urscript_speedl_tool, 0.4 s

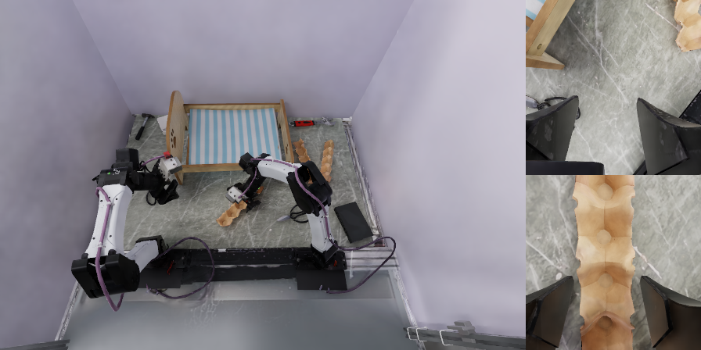R -35 949 410, -51 71 -49, -76 -9 65, 73. L -277 797 403, 57 72 41, 59 -1 -81, 65. Camera 974, 5 86 51, 100 -6 0

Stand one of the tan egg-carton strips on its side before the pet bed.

speedl(in_tool([0.000, 0.001, 0.000, 0.00, -0.01, -0.02]), a=5) # right
rq_move(49) # right
speedl(in_tool([0.000, 0.000, 0.000, 0.00, 0.00, 0.00]), a=5) # left
rq_move(65) # left
